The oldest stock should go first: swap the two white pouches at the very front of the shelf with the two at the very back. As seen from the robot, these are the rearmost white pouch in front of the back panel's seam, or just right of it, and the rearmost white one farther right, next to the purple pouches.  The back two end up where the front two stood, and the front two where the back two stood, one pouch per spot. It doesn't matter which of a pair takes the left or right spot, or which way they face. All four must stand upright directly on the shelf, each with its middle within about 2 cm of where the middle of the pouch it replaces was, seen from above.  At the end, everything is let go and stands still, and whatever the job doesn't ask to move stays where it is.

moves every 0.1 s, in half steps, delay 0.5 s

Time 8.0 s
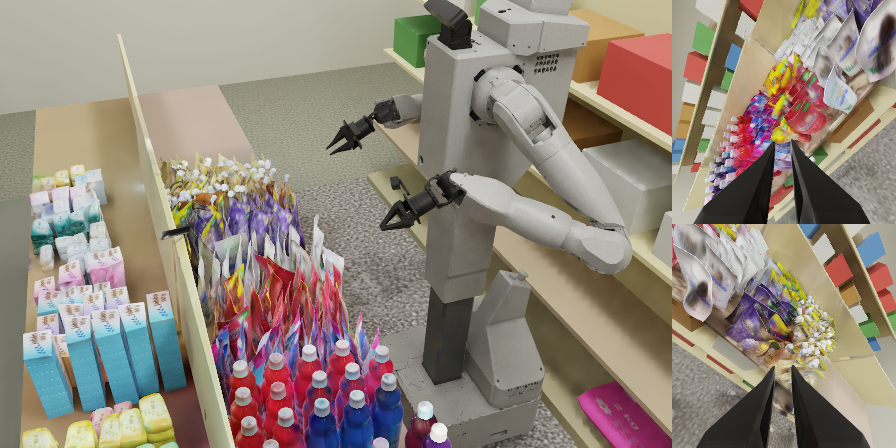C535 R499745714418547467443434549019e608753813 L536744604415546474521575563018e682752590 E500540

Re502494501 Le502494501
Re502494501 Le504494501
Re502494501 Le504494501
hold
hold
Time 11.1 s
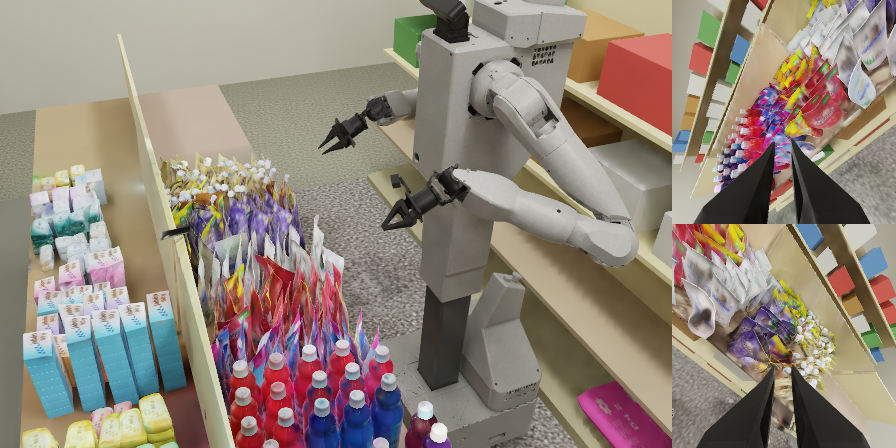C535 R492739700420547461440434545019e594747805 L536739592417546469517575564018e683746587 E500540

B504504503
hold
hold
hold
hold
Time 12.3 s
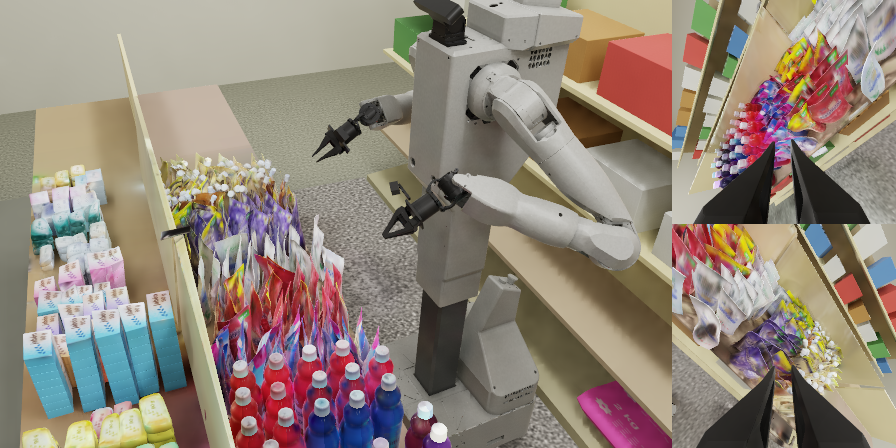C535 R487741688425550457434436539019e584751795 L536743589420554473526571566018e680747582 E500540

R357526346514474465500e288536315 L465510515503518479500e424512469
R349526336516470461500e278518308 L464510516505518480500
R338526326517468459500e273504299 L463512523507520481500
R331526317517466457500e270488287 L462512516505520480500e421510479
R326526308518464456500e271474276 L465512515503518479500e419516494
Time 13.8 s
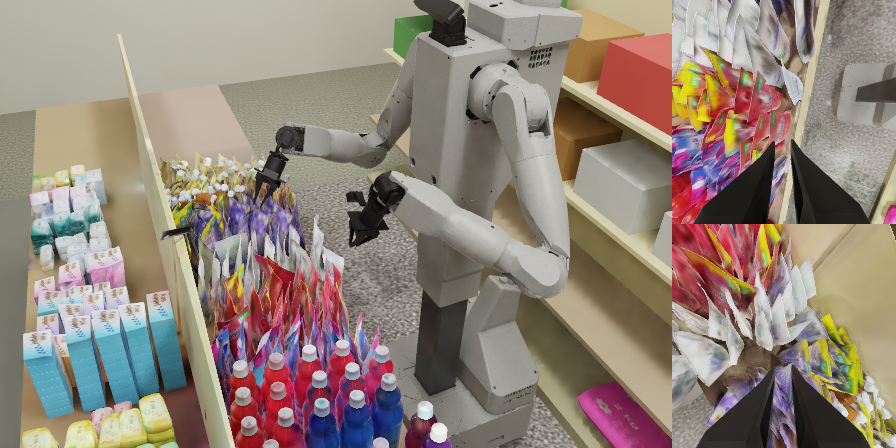C535 R443759646463579451408463511019e533764740 L517762606465592516586525544018e630753564 E500540

R395492359515470467500e370354337 L486492487
R420486386512476475500e396376366 L495494497e493488490
R442482412509482480500e421398398 L499496502e498488490
R460480438506488487500e446424427 L498496499
R477478463503492493500e469452457 L497494497
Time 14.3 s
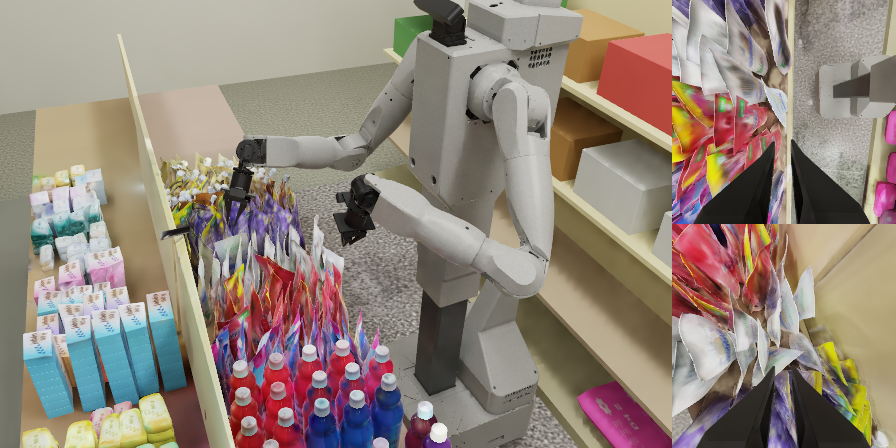C535 R426764629480586453403476499019e515755721 L512765610479595523593512535018e618751561 E500540

R492484483 L496494498
R501490494 L498494499
R504506502 L498494499
R504504502 L498496499
hold
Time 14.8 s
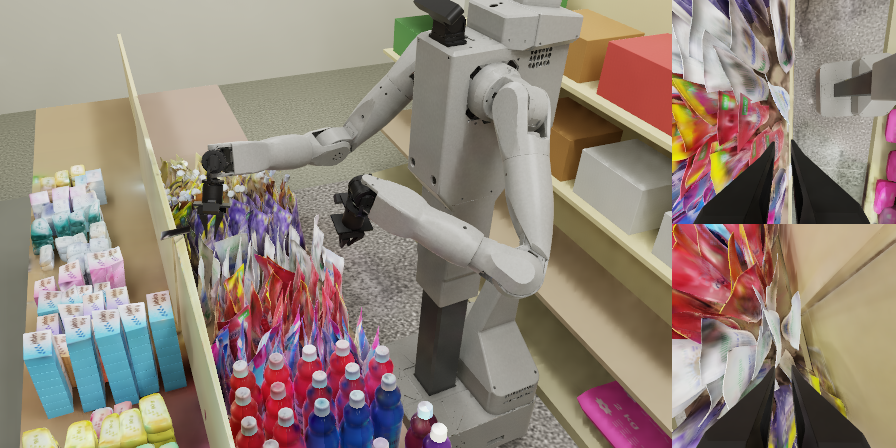C535 R415763615494590456402488488019e503742705 L512765610480595523593512535018e617749559 E500540

hold
hold
R494512475500502500512 L486512520505494503513
R488528450498504499512 L473526540513488506513
R492524450498502499507 L477524540514490504507
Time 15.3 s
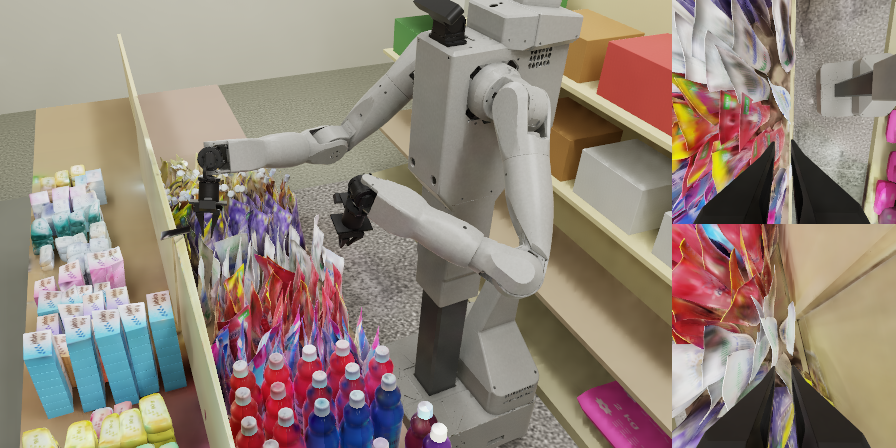C535 R416761614494589456402487487019e502739702 L511764610479595523593512535018e617750560 E500540

R501520441498500499500 L483532552516492503500e502530543
R489522438 L477536551515488505500e504534553
R485512456 L483530532510490502500
R495520469499502497500 L494538528509492500500
R495532478 L492546516506490501500
R491548491 L497550507504490500500
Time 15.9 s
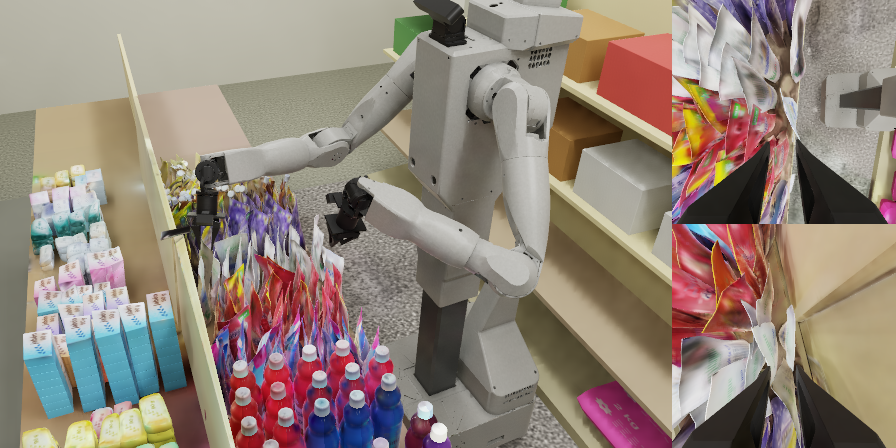C535 R415770607495590456401489489030e503737696 L505767616472592528589514543031e616755566 E500540

R495540496 L505552509503492497500
R499522497 L504532506e515522544
R500510496 L502516505e509520542
R501498494499500502470 L503506508501502498469
R500494496499500502470e495496506 L506504511501502498469
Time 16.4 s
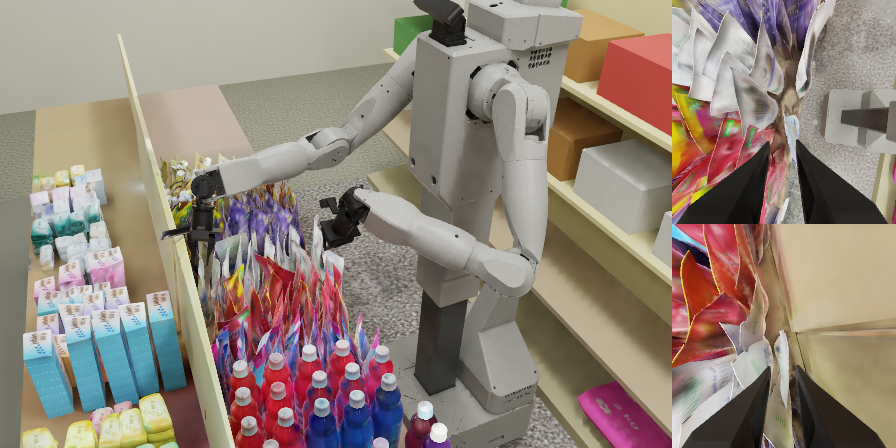C535 R411777600494589456401488490030e503733688 L501777619467589530584513552031e618761575 E500540

R499494497499500502483e494496508 L505502504500502500483
R496494500499500502495 L504500500500502500495
R493494501
R495494502
R496494498
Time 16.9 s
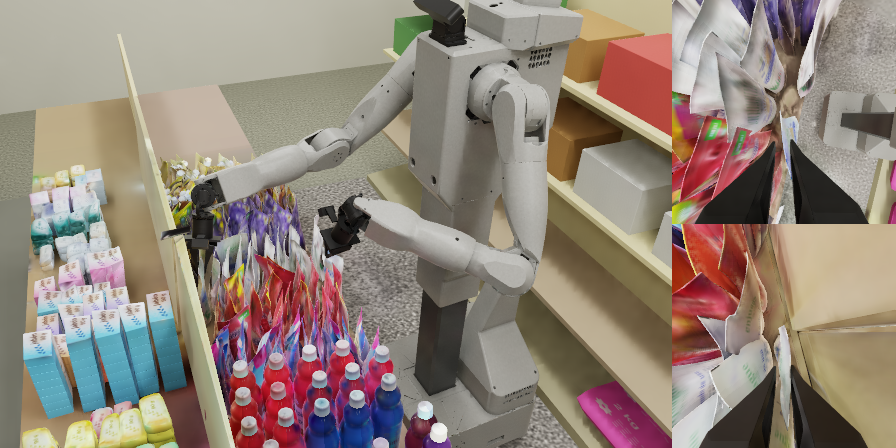C535 R412782600495589456401489490007e503733687 L501781621467589531583512554006e620765581 E500540

R500484500 L504488502
R504474502 L504476502
R508448502 L502450501500506500497
R509428500 L499428502500512500497e471484478
R502400496 L492398498498514504497e452472460
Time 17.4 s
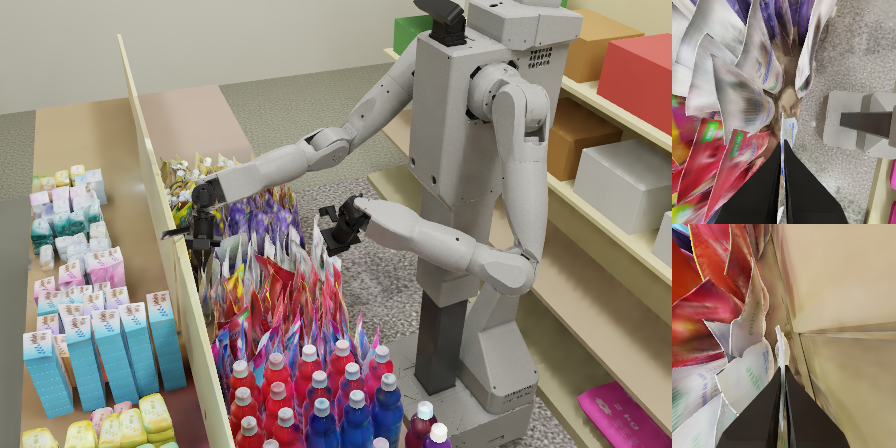C535 R412782599495589455401489489005e503733688 L501781621467589531584513553003e620764581 E500540

R497384497 L485382493499514506497
R496374498499492502497 L488374497499522506497
R495370497499484502497 L491374496498528504497
R495372497499478502497 L489374495497532505497e426418413
R495372497498474504497 L490372498499532506497e425406410
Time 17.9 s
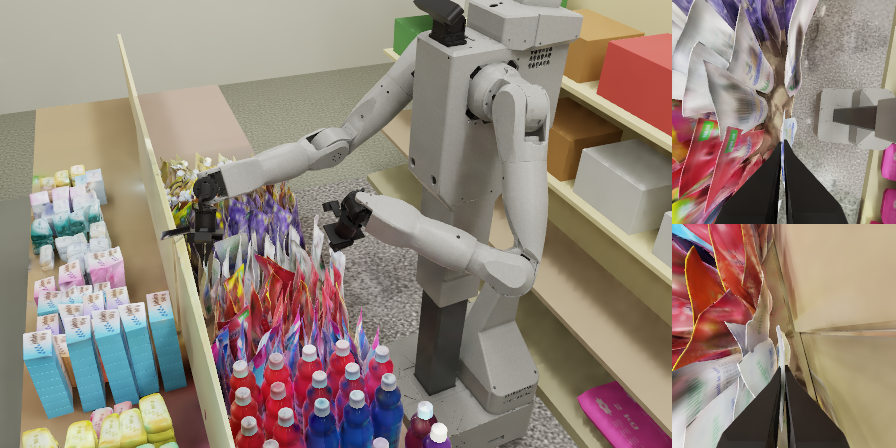C535 R414773600495590456401490490004e501733690 L504773621472590533587509548003e616761576 E500540

R495372497498474504497e455426508 L494368493498536504497e426396413
R496372498497474501497e455418508 L494358489497540503497e421384413
R493392506499480502497 L491368491497536505497e426384422
R490410507499486502497 L494380495498532504497e436388429
R497452501500492500497 L496410494497522503497e455416450
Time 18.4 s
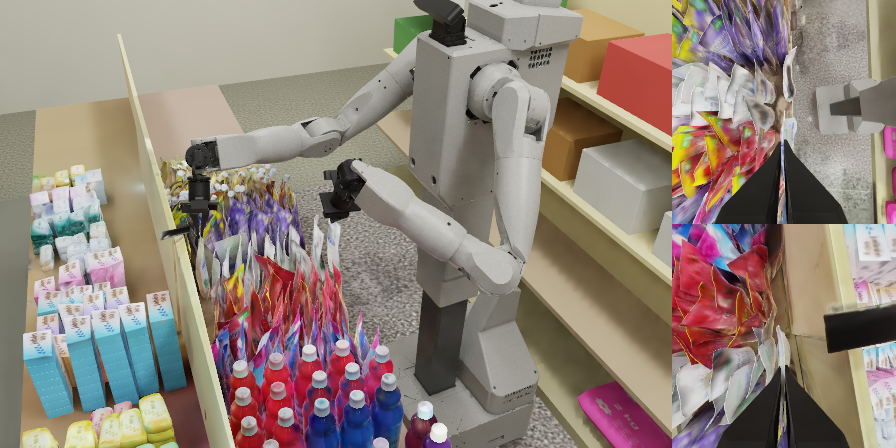C535 R414747600501590456403490477004e494724692 L503749623479589540595510528003e603751564 E500540

R505482498 L495440491497512503497e472444470
R506494496 L492466490
R507494494 L495488497
R506492496
R506492496e495492506 L501494503
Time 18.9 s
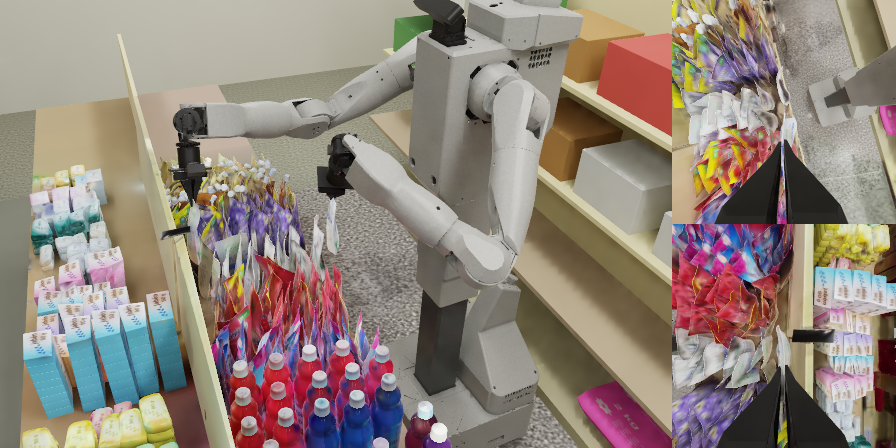C535 R412725601506590456408488463004e487712692 L504730623488589543599510507003e593736552 E500540

R503488497 L500492500
R497488501 L500494500
R497490503 L500494500
L500494500
L500496500
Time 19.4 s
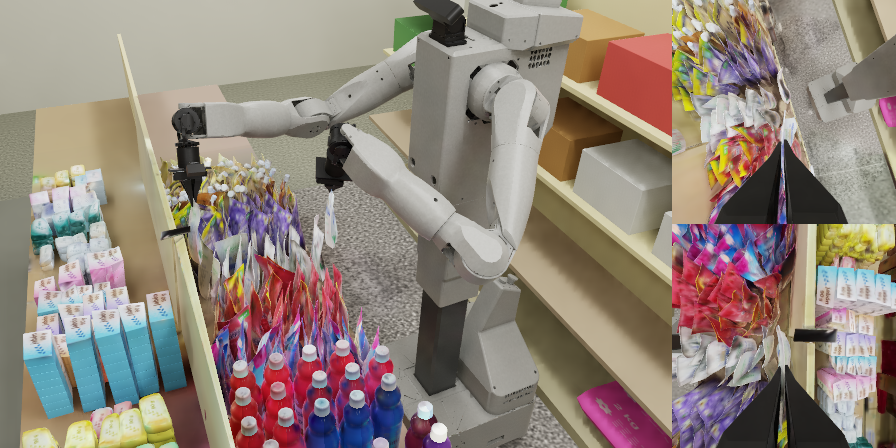C535 R414727600508590456408490462004e487711692 L502726620487590542599512506003e590730548 E500540

L500496500
hold
L500496500
hold
hold
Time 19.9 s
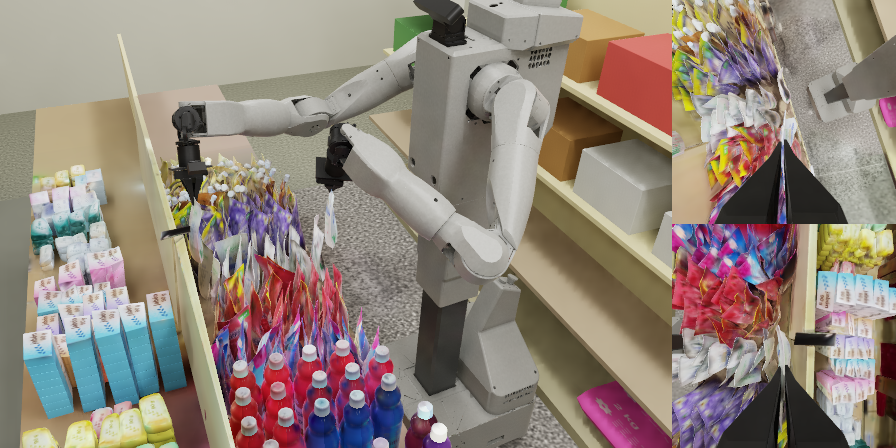C535 R414726600508590456408489462004e486711693 L502726620487590542599512506003e590730548 E500540

R526496534500494500497 L474496466500494500497
R551496572501490498497 L447494429502490501497
R567500599503488495497 L426494407499486502497e499452469
R560510605504490495497e489534634 L425492406498486504497e494440464
R568516595504488495497e488520635 L422486407497486501497
R579510596506486496497e492514637 L415480408498484504497
R591490593503486497497e495504634 L405486425498484504497e463450490
R601492586503484497497e500498630 L403490447501486503497e452446493
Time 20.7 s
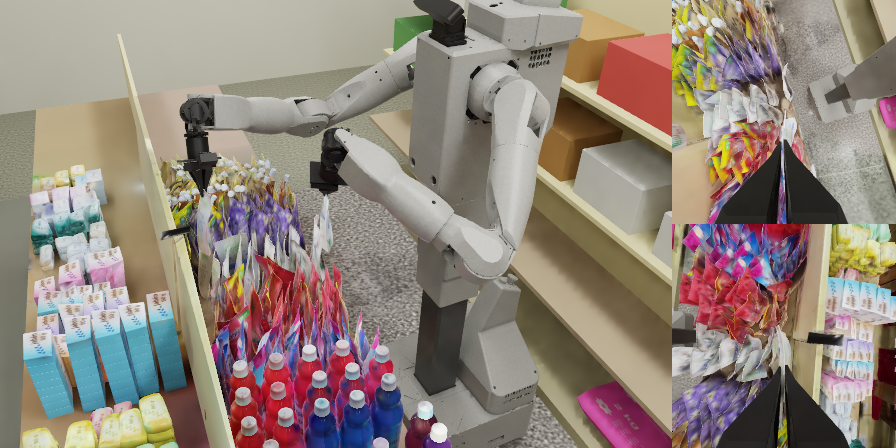C535 R422721609510589456411488455004e486715703 L494727611485589543599512511003e589728547 E500540

R609502570504484495497e503496612 L394484458499486502497
R612504554506484496497e506494591 L381474458497482505497
R608502528506486496497 L381474485499486506497
R607498507503486497497 L385484511500488504497e413458535
R611494488502486496497e497484521 L386490527501490503497e413454541
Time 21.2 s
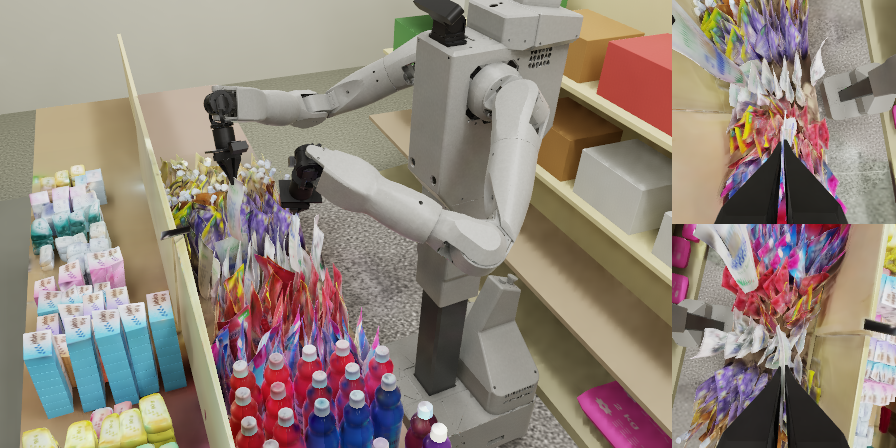C535 R441723626518590460416493446004e485720728 L476728593481589541597511521003e582719545 E500540

R614498482503486495497e491476516 L385480529499488502497
R598494479503488497497 L386470531500488504497
R585484473500490500497 L394474539500490504497
R583490468501490498497e487476481 L407484545499492502497
R587494463501490498497e484470477 L415490545499492502497
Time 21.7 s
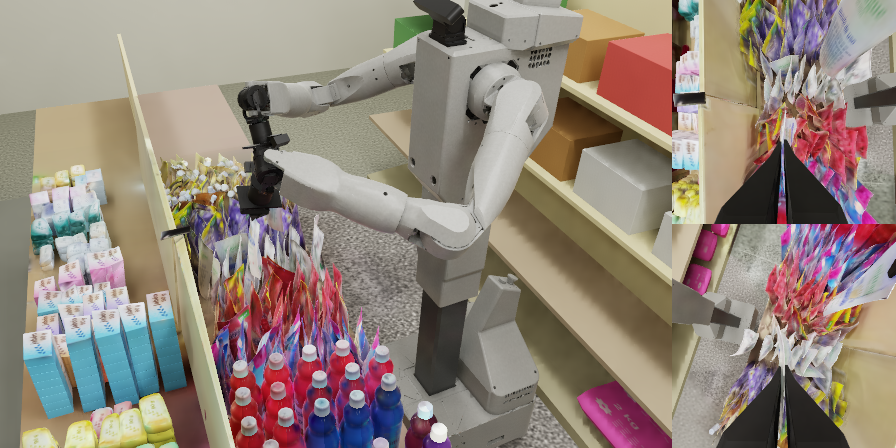C535 R469724631527590466424498435004e486720743 L449728588474589537593513533003e565711551 E500540

R572492467503492499497 L422490541499492502497
R562486467500494500497 L426488536499492502497
R552508473e491482482 L443500529
R544524481e493480497 L456512524
R518522495501502498497 L478520514
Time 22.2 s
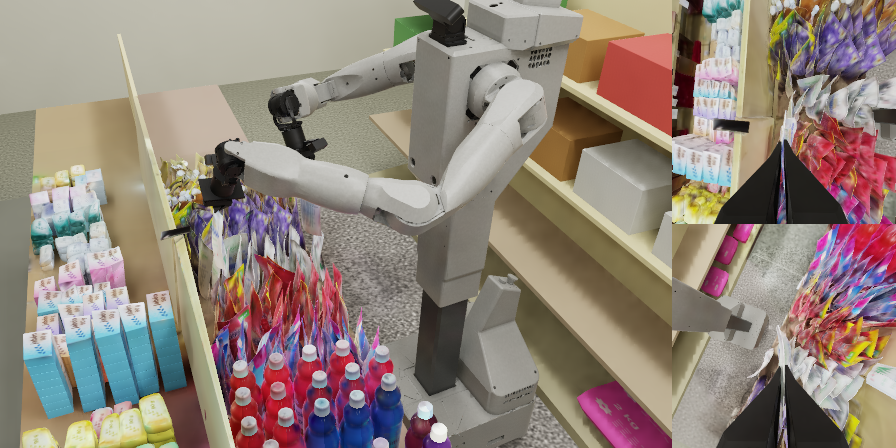C535 R493725625533590471431502428004e484716741 L425726596469589535590515542003e547705565 E500540

R496512500 L491522505
R496510500e497488512 L498510495
R499506502e494484508 L499502493
L500496496
R494490499 L499494497
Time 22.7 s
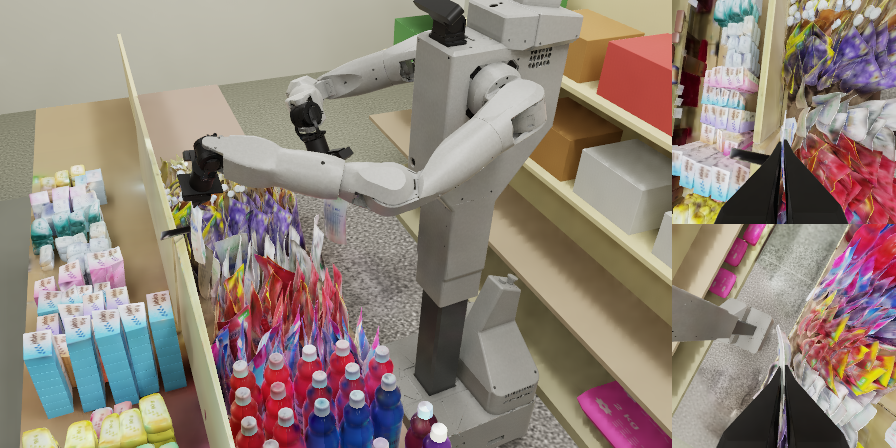C535 R504727619534590472433502426004e482713737 L412729603467588534588515545003e537701577 E500540

R496494498 L499494497
L499496497
L499494497
L499496497
L500496500
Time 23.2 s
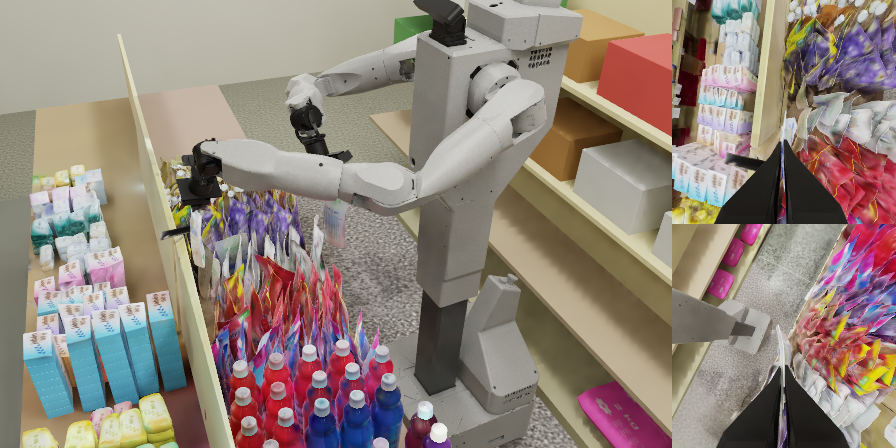C535 R504729620533590471432502427004e481712739 L412730602468588534588515545003e536702578 E500540

L500496500
L500496500
L498496499
R500496500 L498496499
R500496500 L500496500
L500496500
L500494500
L500496500
R494504493502506501497 L497504505500496500497
R489510486503508499497 L494510508
R489532486503510499497 L498532510
R494548489500512500497e506506507 L501554507502498496497
R500566496500514500497e512518517 L501574507
R505576504503514497497 L504588506
R500582504503516499497 L506598507
R501590503500516500497 L506600505
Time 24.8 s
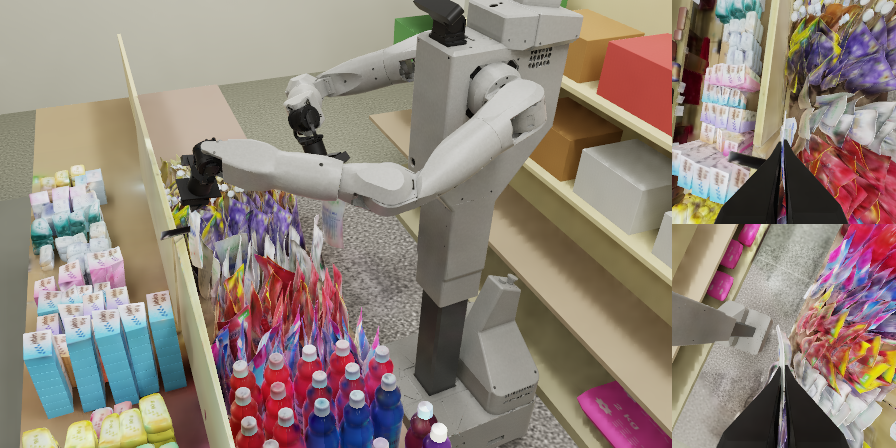C535 R502731618533590471429503430004e482713739 L411731602465588532587517547003e536703578 E500540

R501596503501518498497 L504602506
R501598503501518498497 L506602507
R499592502503514499497 L503594508
R501588503503510499497 L502588510
R500576500500506500497 L504582511
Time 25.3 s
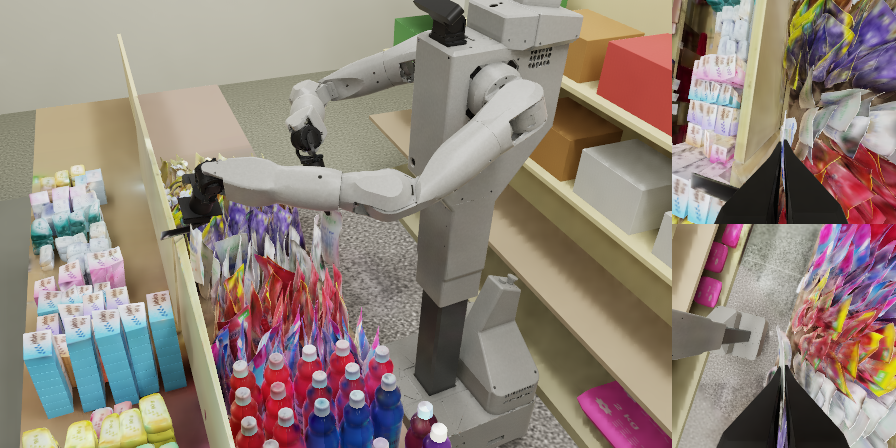C535 R501748616528590466421502439004e486721741 L411749602466588532586516548003e537710582 E500540

R502568496498506499497 L504578511
R503552497 L505560509
R503538497 L503544508
R503520497 L503526508
R502512496 L501516507
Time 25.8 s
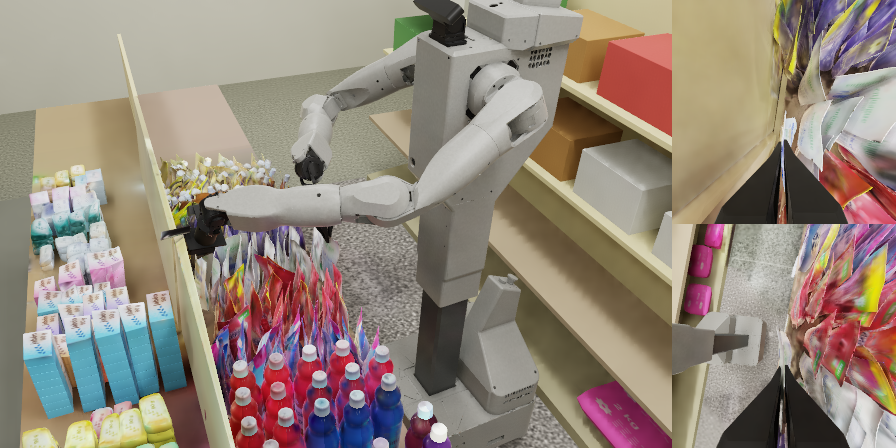C535 R500772618524590465414504450004e494733744 L411772601466589532586516548003e538716588 E500540

R503504497499498502520 L503510508500502500520
R503502497499498502520 L504506506500502500520
R503498497499498502516 L504506506501500498516
L505506504
L505508504
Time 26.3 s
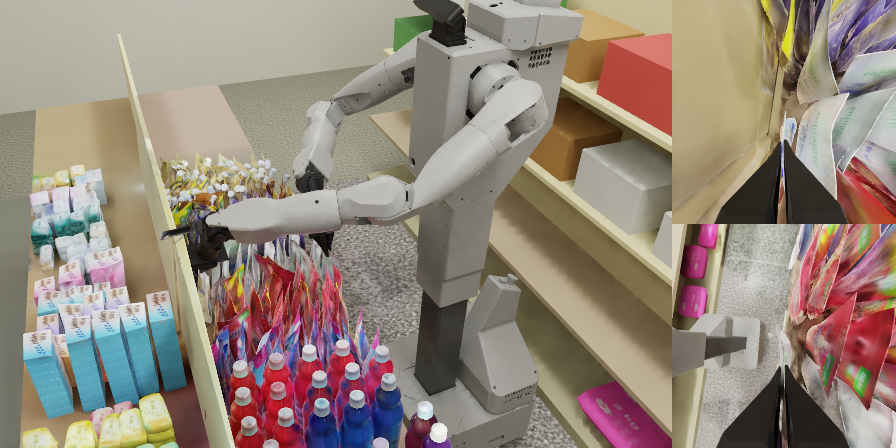C535 R500781618525590464413505451004e498738745 L411781601467589532586515548003e537719592 E500540

L505506504
L505504503
L504502500
hold
hold
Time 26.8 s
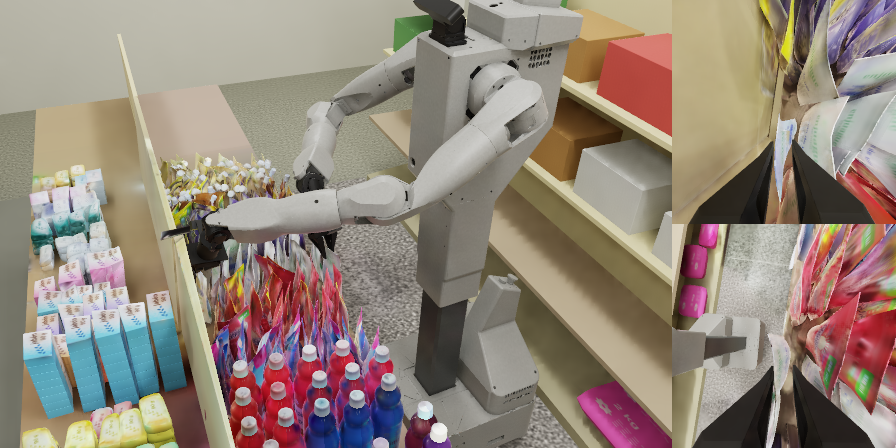C535 R500781618525590464413505451022e498738745 L411781602466589532587516547022e537719592 E500540

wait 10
R500468500 L501468503
R502440501 L502440501
R499424511500502500500 L503426503
R493426521499504502500 L503430497
R487444547499508502500 L503440503499502502500
R484458563501510503500 L505452513
R466470588502514505500e460384596 L504472524
R451468601500520509500e486408610 L504488530500504500500
